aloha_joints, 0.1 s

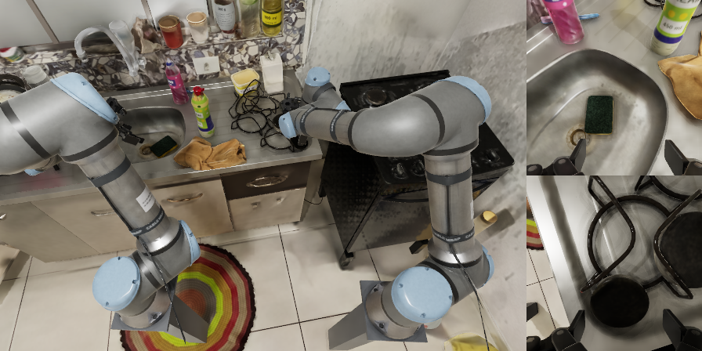R joints -60 -127 -93 -46 93 -54, 644 -115 182, 4 9 -99, 99 -10 3, 87. L joints -47 -115 -113 -39 57 84, 598 527 226, 40 -37 -84, -68 -73 0, 87. Camera -176 -10 1159, 54 3 -84, 4 -100 -2
[-0.829, -2.014, -1.971, -0.673, 1.001, 1.471, 1.00, -1.039, -2.214, -1.617, -0.799, 1.628, -0.945, 0.99]

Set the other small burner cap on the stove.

[-0.829, -2.014, -1.971, -0.673, 1.001, 1.471, 1.00, -1.001, -2.255, -1.588, -0.845, 1.548, -0.912, 1.00]
